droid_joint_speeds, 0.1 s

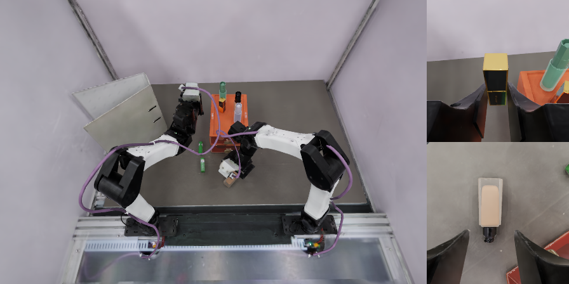R joints 42 104 71 -53 -28 -97, 215 -37 56, -31 39 -87, 66 75 10, 57. L joints -30 92 53 39 -24 0, 460 124 246, 100 -10 -1, -10 -100 0, 22. Camera -155 30 924, 51 3 -86, -1 -100 -4

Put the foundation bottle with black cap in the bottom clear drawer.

[0.07, 0.06, -0.08, 0.19, 0.00, 0.09, 0.32, 0.00, 0.00, 0.00, 0.00, 0.00, 0.00, 1.00]
